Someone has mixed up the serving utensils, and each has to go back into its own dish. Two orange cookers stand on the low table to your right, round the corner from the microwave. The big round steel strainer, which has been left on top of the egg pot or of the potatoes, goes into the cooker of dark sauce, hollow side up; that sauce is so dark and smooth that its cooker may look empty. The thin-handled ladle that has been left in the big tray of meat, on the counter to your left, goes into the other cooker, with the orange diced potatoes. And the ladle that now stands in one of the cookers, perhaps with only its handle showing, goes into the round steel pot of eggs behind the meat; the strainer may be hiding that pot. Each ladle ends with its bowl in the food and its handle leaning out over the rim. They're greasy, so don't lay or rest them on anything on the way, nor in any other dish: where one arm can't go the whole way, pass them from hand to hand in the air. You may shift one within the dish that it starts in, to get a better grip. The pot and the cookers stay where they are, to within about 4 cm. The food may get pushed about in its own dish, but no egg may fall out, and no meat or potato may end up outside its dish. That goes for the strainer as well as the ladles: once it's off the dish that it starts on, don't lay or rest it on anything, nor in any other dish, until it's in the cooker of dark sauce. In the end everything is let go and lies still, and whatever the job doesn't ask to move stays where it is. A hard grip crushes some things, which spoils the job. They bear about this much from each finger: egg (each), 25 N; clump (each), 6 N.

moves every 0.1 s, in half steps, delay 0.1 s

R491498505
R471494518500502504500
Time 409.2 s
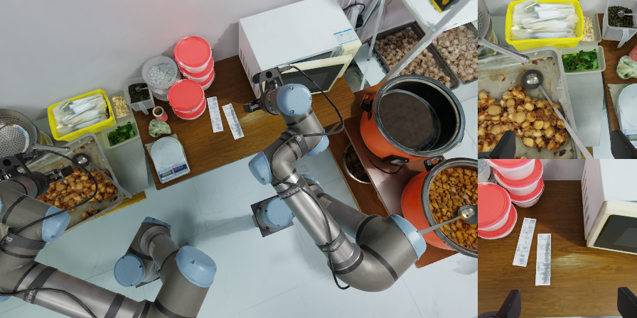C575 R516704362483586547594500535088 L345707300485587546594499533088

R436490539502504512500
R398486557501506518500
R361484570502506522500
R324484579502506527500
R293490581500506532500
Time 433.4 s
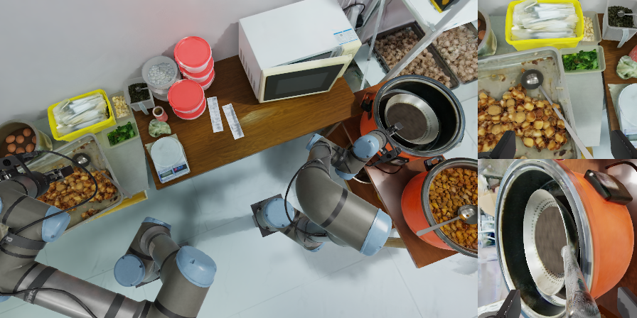C575 R661759351568563538446578468088 L345707300485587546594499533088

hold
R505500493
R517504475502502501500
R535506443504506500500
R550512410507508499500
R561514378507508499500
R566514352510510498500
R564512330510512496500
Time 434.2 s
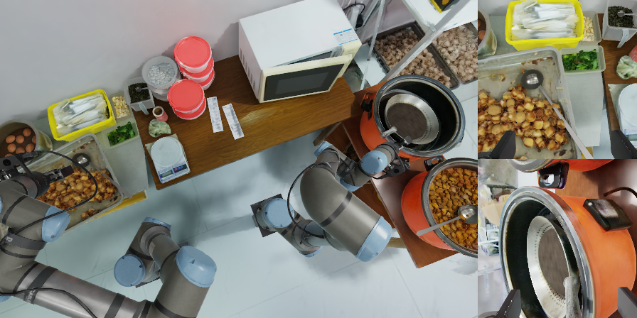C575 R670760334570560538445580474088 L345707300485587546594499533088

R554510312510512491500
R540504298510512487500
R524500291509512484500
R507496291507512483500
R490494299503512482500
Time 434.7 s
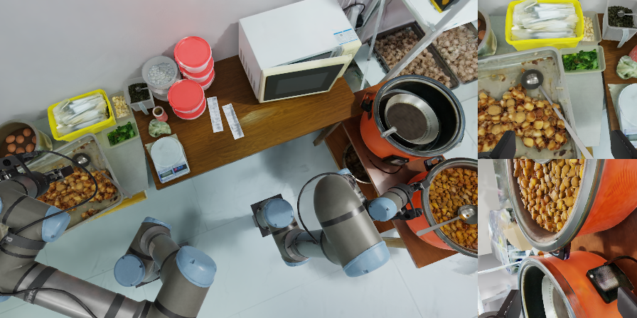C575 R680760286580549535452587487088 L345707300485587546594499533088

R474490312501512481500
R464490331500512480500
R457490354497510481500
R458492383495508485500
R462494413496506490500
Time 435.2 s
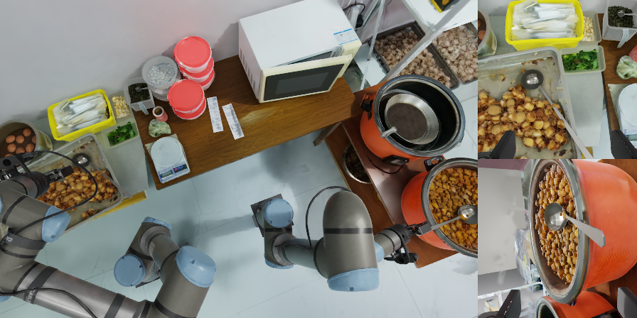C575 R674758252588538528463593490088 L345707300485587546594499533088

R477498447499504493500
R488502478
R498504495
hold
hold
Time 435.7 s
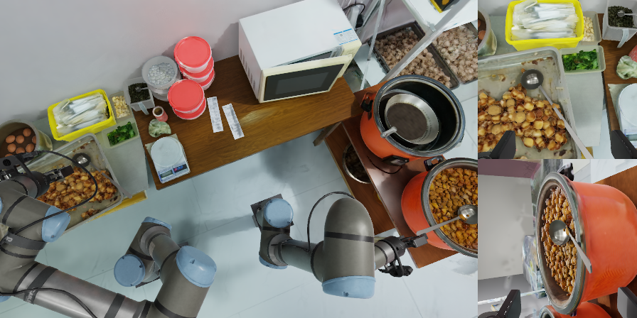C575 R670757243590534526467594490088 L345707300485587546594499533088

hold
R524516506498498499500
R574554515494498498500
R617592527492496494500
R608596527493496495500
R556556517
R515518506
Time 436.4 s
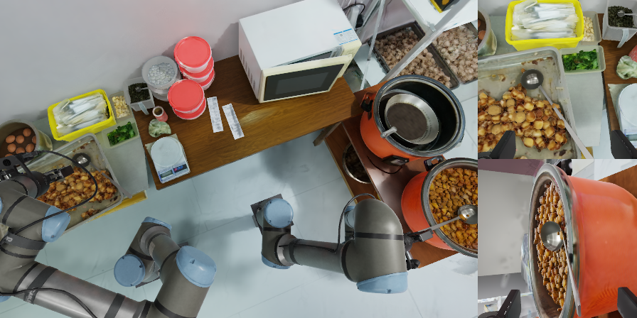C575 R687771247591533527470594485088 L345707300485587546594499533088

hold
hold
hold
R500498500500500500460
R500498500500500500460
R500498500500500500460
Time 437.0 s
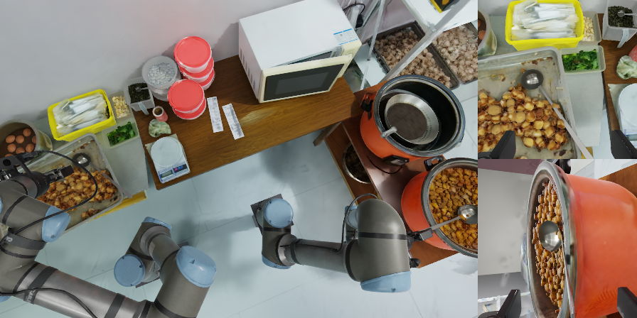C575 R688772247591533527470594485080 L345707300485587546594499533088

R500498500500500500460
R500498500500500500460
R500500500500500500460
R500500500500500500464
R500500500500500500480
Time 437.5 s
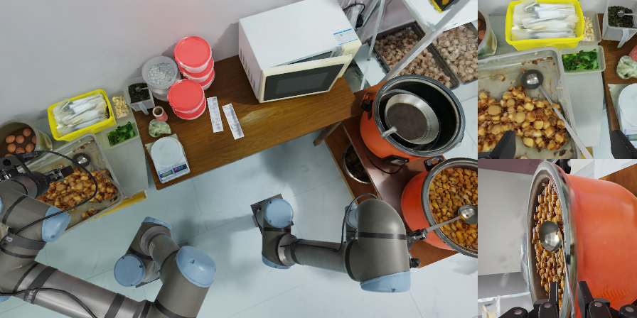C575 R688772247591533527470594485008 L345707300485587546594499533088

R500500500500500500493
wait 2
R502494505
R505474519500502500497
R511446541500506500497
R511416563500508500497
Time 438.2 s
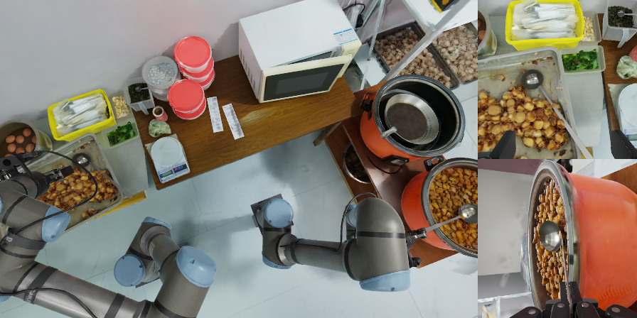C575 R689768250591533526470594485004 L345707300485587546594499533088

R506396578502510501497
R494378588502512501497
R477368592503514499497
R458362591503514499497
R440366581504514495497
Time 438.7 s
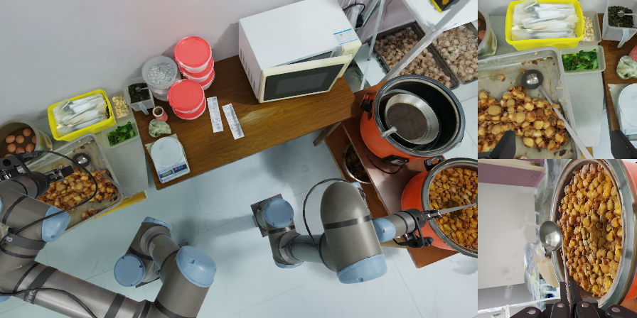C575 R687745267593533518468594489004 L345707300485587546594499533088

R427372567504514495497
R419384549505514493497
R420398532508514492497
R425414519508512492497
R436434508506510492497
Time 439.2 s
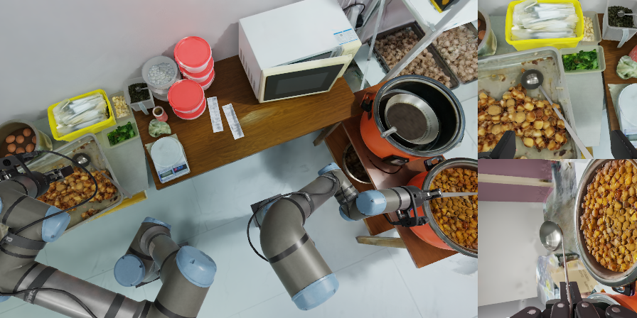C575 R669717280596528508472596497004 L345707300485587546594499533088

R450452501504506495497
R468472500503504497497
R486488498
hold
hold
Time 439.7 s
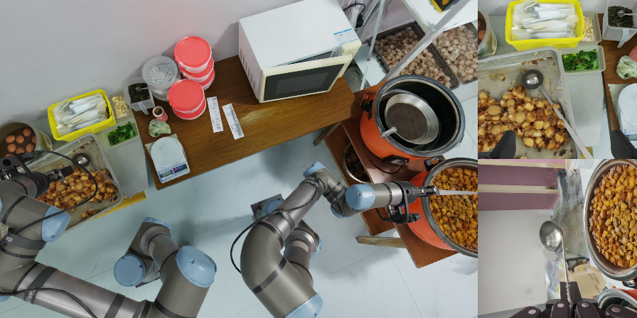C575 R662710280597525506475597500004 L345707300485587546594499533088

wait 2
R501500509500498500497
R495498537500490500497
R485496578500480500497
R472492620500466500497
R453488654500456500497
R431488681500446500497
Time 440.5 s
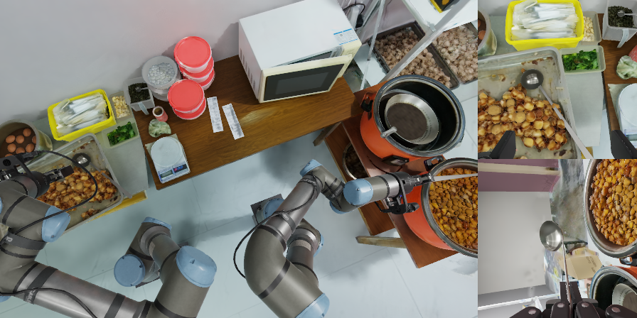C575 R658710298594526523475597495004 L345707300485587546594499533088

R404484705500440500497
R373482718500432500497
R342482720500426500497
R310478713502420501497
R282478696502418501497
